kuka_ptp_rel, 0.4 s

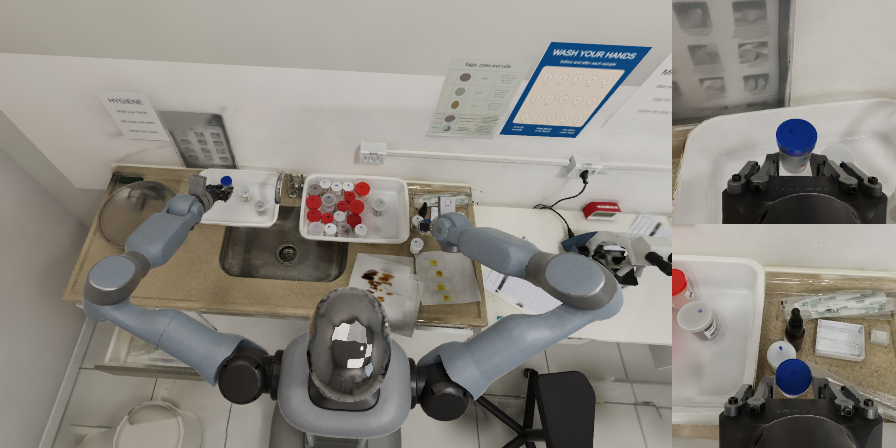R joints -97 -47 50 113 148 -15 30, 534 -265 111, 50 2 -87, 4 -100 1, 39. L joints 121 26 -64 -81 -106 14 4, 666 446 75, 73 -14 -66, -19 -98 0, 32. Camera -110 22 1268, 48 2 -88, 6 -100 1

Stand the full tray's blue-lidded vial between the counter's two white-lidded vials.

R: PTP_REL {A1 -8.20, A2 0.44, A3 1.40, A4 -0.92, A5 -3.94, A6 5.49, A7 0.00}
R: GRIP(20.3)
L: PTP_REL {A1 7.38, A2 2.46, A3 -0.19, A4 2.80, A5 -1.25, A6 -6.49, A7 0.45}
L: GRIP(14.4)
